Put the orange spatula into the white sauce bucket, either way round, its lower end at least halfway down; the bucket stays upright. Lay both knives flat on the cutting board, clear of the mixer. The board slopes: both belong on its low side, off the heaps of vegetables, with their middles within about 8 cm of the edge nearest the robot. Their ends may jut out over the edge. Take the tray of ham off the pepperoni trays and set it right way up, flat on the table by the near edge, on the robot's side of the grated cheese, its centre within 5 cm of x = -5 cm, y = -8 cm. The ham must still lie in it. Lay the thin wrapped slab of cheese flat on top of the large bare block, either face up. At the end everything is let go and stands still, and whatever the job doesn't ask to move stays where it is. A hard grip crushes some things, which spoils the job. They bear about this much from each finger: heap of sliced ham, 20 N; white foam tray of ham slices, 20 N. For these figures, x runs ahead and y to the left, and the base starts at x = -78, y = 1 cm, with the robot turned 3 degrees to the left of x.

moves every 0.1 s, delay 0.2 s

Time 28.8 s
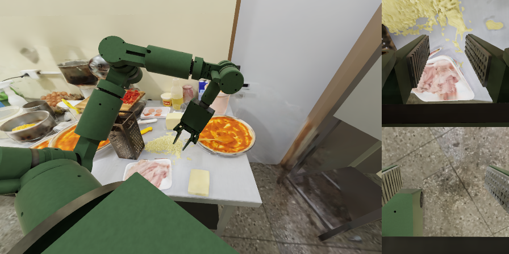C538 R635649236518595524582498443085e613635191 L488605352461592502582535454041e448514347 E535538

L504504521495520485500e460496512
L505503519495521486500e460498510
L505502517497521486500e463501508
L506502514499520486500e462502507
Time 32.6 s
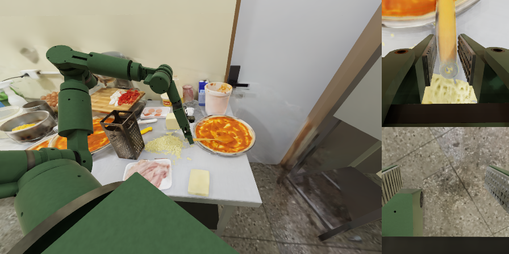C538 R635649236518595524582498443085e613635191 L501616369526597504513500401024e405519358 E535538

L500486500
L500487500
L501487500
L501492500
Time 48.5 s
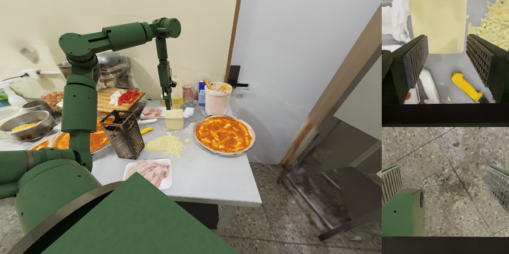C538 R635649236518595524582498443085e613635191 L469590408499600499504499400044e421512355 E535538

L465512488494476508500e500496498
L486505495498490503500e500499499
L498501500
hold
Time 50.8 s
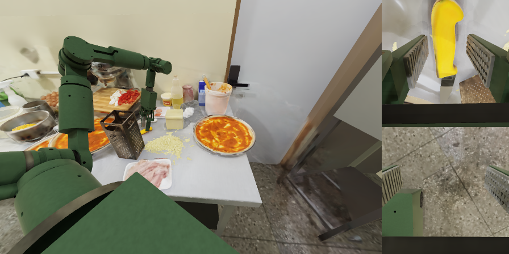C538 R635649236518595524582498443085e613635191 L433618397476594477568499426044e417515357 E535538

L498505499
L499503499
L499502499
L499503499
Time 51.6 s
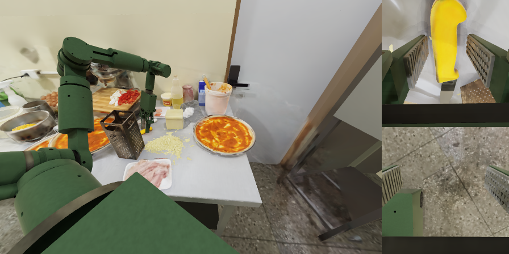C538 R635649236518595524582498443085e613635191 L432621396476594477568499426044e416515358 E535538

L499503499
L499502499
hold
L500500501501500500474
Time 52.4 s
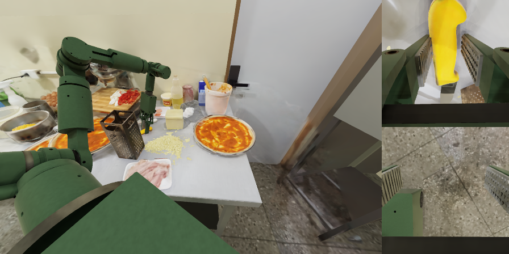C538 R635649236518595524582498443085e613635191 L432622396475594477568500426032e416515357 E535538

L500501500500500500487
L500497500
L500493500
L500495500
hold
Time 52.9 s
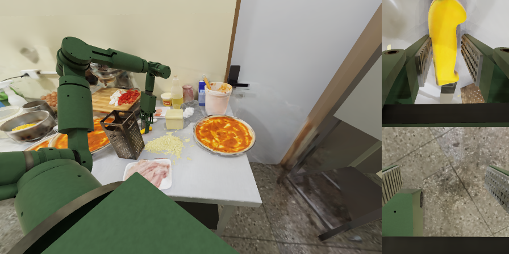C538 R635649236518595524582498443085e613635191 L432621396475594477568500426032e416515357 E535538

hold
hold
L516484518505501492490e495494495
L550440558518502474490e480481483
L565397581528503462490e468473473
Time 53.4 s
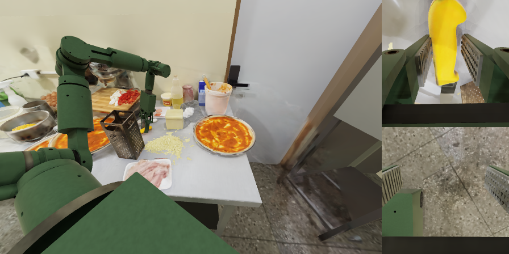C538 R635649236518595524582498443085e613635191 L435618400480596480567498426032e413512355 E535538

L545405560524503471490e474480477
L516457522510501489490e489492490
L502493503
hold
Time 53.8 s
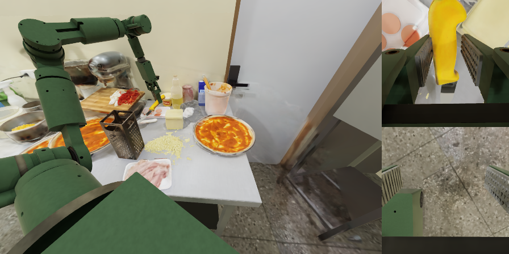C538 R635649236518595524583498444085e613635191 L454585423520598510563495422032e406505348 E535538

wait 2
L488493491499503502490e499494494
L462477470497508508490e496482480
L446464456495510510490e493475469
L458469464496508506490e494480474
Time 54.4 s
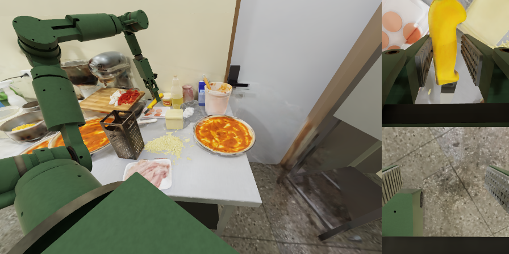C538 R635649235518595524582498443085e613635191 L446580417514599506558497418032e405502345 E535538

L484487486499503502490e497492488
L498498499
hold
hold
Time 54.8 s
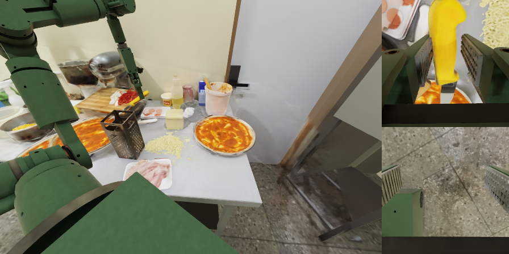C538 R635649236518595524582498443085e613635191 L435573408509600502552497415032e403497337 E535538

hold
L498500500e499499499
L494499502501501501490e498499497
L489498505503504501490e496498495
L483498506504506502490e493497493
L478497507505507503490e492496492
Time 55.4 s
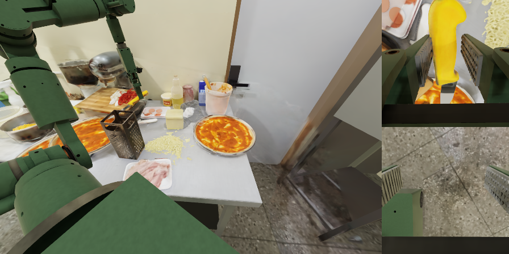C538 R635649235518595524582498443085e613635191 L433573409508600504549499413032e402496336 E535538

L474496509506508503490e491496490
L469495509506510504490e489496489
L465495509506511505490e488497489
L462496508506512506490e486496487
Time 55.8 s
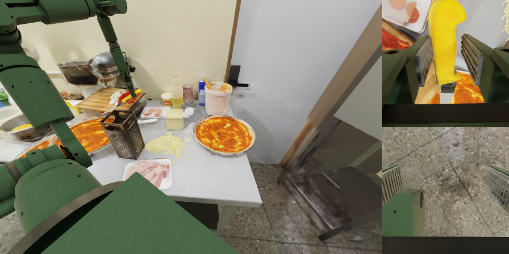C538 R635649235518595524582498443085e613635191 L419571413502599513535511407032e397494331 E535538

L459497507506514506490e485497486
L457497506505515507490e484497485
L456497504505516508490e484498484
L456500503505517508490e482498482
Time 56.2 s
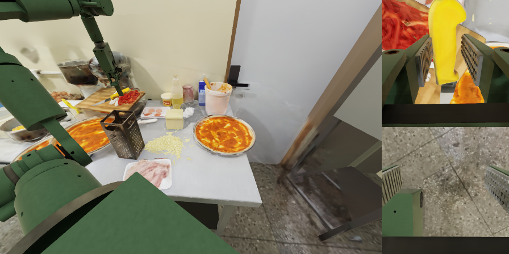C538 R635649236518595524582498443085e613635191 L402570416496598520514521403032e391493326 E535538

L456501501504517508490e482500483
L457503499503518508490e482501483
L459505497502518509490e481502483
L461506496501518509490e481503483
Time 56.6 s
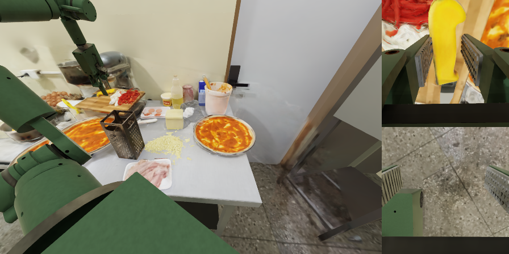C538 R635649236518595524582498443085e613635191 L383570417491595529483527405032e384493319 E535538

L465508495501519508490e482504483
L468511494501519508490e482504482
L471512494500519508490e483506484
L475512494500519508490e484506486
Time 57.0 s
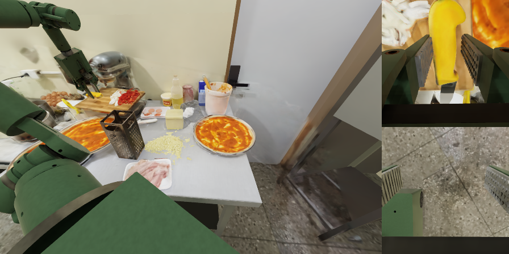C538 R635649236518595524582498443085e613635191 L366574415486593534452524416032e376494312 E535538

L479513495500518508490e484507486
L483514495500517507490e485507488
L487514495500516506490e487507489
L489512495499515505490e489507491
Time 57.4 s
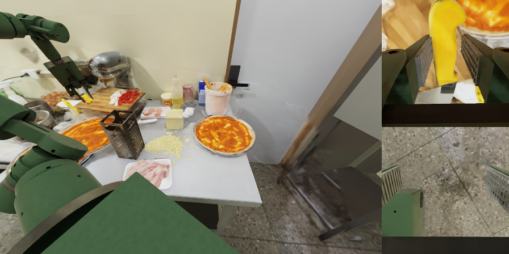C538 R635649236518595524582498443085e613635191 L356580413485591538427516433032e369497306 E535538

L492511497499513504490e490506493
L494510498500511504490e492505493
L496508497500509503490e494504494
L498505498500506502490e495503496
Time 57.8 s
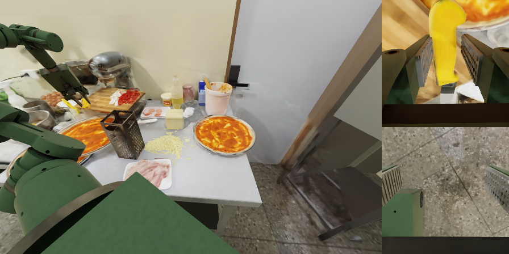C538 R635649236518595524582498443085e613635191 L352585412486591540414509450032e365500303 E535538

L499503500500503501490e497502498
Le499501499
hold
hold
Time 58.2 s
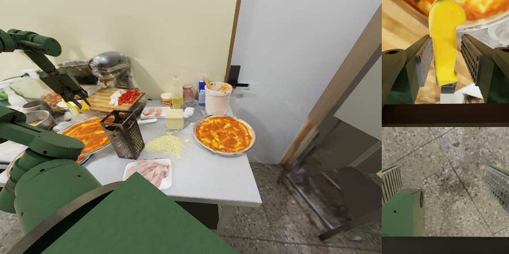C538 R635649236518595524582498443085e613635191 L352587411487591541411507455032e363501302 E535538

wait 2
L500503502
L501506504
L502507505
L502507505
L502507505
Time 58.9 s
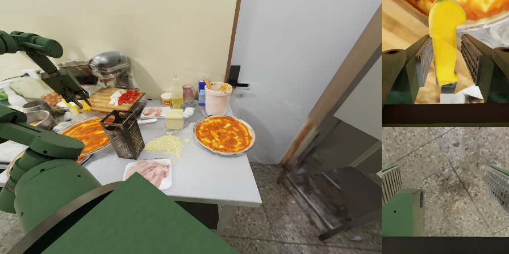C538 R635649236518595524582498443085e613635191 L352589413487590541411508455032e363501303 E535538

L501507505
L500504503500500500526
L500501500500500500526
L500500500500500500521
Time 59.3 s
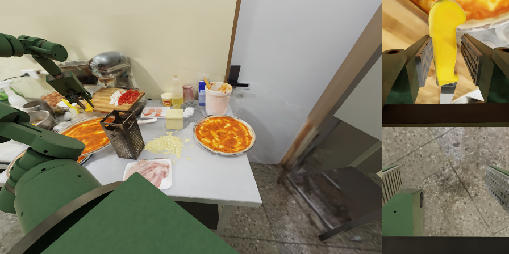C538 R635649236518595524582498443085e613635191 L353591415487590541411507455035e363501305 E535538

hold
hold
hold
hold
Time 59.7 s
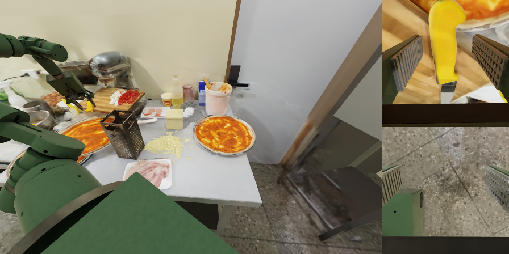C538 R635649236518595524582498443085e613635191 L353591415487590541411508455056e363501305 E535538

L500494499
L500488498
L500486499
L500488500
L500489499500500500523
L500488498500500500523
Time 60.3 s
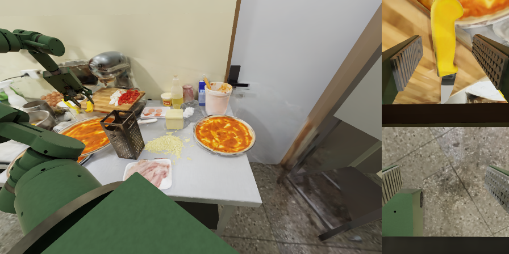C538 R635649236518595524582498443085e613635191 L353585414487590541411507455059e363501304 E535538

L500489499500500500517
L500494500
hold
hold
